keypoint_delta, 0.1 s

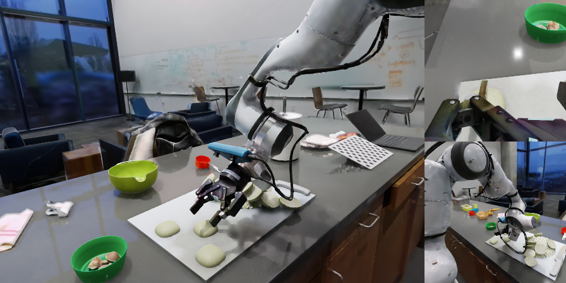R -41 343 558, -66 50 -55, -62 5 79, 81. Camera 429, -1 26 97, 100 4 0

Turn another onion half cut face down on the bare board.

R504484528506517506514531522
